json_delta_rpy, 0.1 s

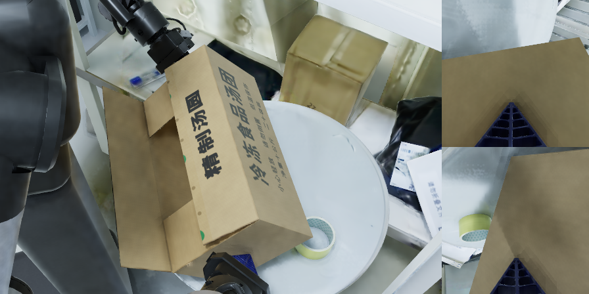R 269 -245 157, 43 54 -72, -58 78 23, 0. L 323 217 162, 48 -66 -58, 63 -21 75, 0. Camera 111 -539 958, 20 56 -80, 94 -34 0

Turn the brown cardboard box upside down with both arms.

{"right": {"position": {"x": -0.2, "y": 0.4, "z": 0.6}, "rotation": {"roll": -1.5, "pitch": -2.5, "yaw": 1.9}}, "left": {"position": {"x": -0.6, "y": 0.4, "z": 0.0}, "rotation": {"roll": 1.8, "pitch": -2.9, "yaw": -1.8}}}
